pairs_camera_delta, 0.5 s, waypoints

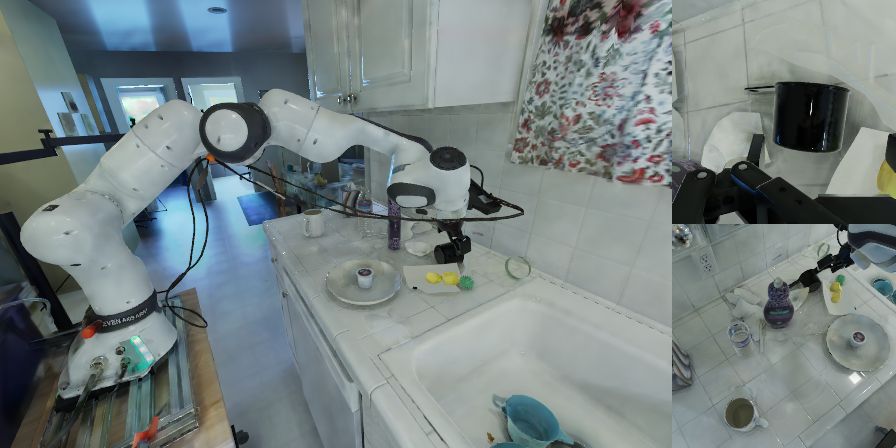R 342 54 815, 34 55 77, 34 69 -64, 88. Camera 486, -7 -92 -38

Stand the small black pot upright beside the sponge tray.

position x=+6 y=+3 z=+13 rotation rx=-0.9 ry=+1.6 rz=+0.8 grip=+1
